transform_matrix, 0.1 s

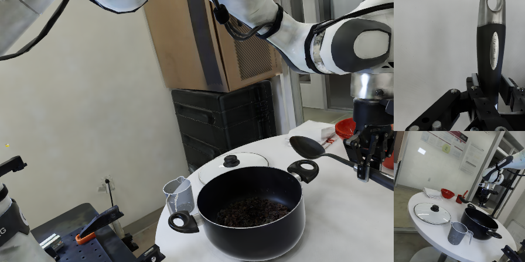R 642 -275 114, -17 3 -99, -94 29 17, 26. Camera 93 -501 469, 52 79 -32, 76 -60 -23
matrix: -0.294 -0.941 -0.167 0.642 -0.955 0.294 0.026 -0.275 0.025 0.167 -0.986 0.114; gripper: 0.026

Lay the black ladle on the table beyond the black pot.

matrix: -0.313 -0.938 -0.150 0.653 -0.950 0.309 0.051 -0.275 -0.001 0.158 -0.987 0.064; gripper: 0.000
